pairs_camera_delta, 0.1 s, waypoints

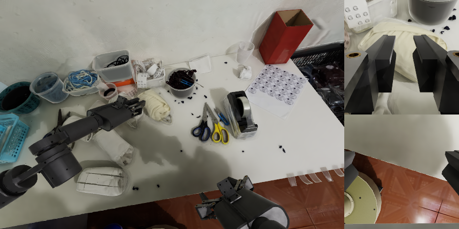R 125 213 440, -9 15 98, 89 -43 15, 76. L -134 -49 624, 42 -33 84, 88 37 -29, 17. Camera 651, -9 -48 -87

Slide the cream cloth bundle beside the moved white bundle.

R: position x=+0 y=+0 z=+0 rotation rx=-0.1 ry=+0.0 rz=-0.1 grip=+1 | L: position x=+4 y=-4 z=+4 rotation rx=+0.6 ry=+0.6 rz=-0.7 grip=-17
